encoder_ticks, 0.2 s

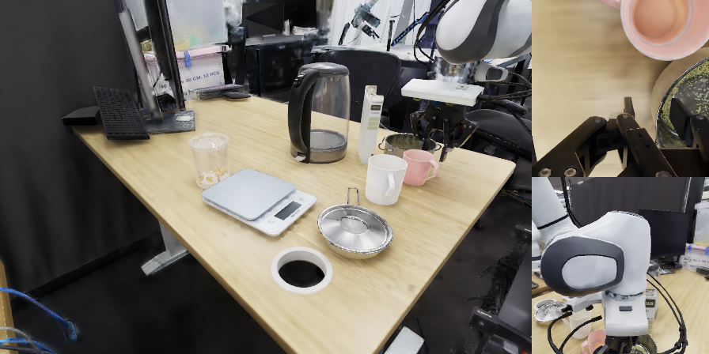R joints -13 9 -11 -146 3 154 66, 411 -187 44, -2 1 -100, 100 -3 -2, 40. Camera 202 527 344, 66 -57 -49, -67 -74 -3
1898,2151,1925,388,2077,3797,2799,40

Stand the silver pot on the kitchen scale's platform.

1897,2159,1926,385,2080,3823,2796,36
